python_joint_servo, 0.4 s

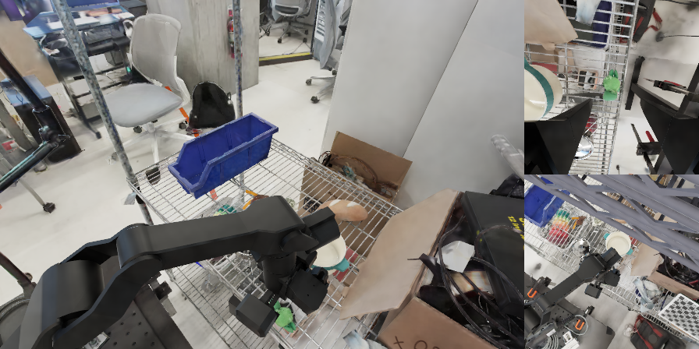R joints -15 140 122 -69 4 64, 464 -141 94, 3 -9 -100, -98 -17 -1, 71. Camera 265 -277 649, 52 52 -68, 72 -69 3
arm.servo_j([-0.270, 2.441, 2.124, -1.203, 0.076, 1.125])
arm.gripper.move(0.071)

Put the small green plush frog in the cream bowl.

arm.servo_j([-0.278, 2.497, 2.106, -1.136, 0.070, 1.132])
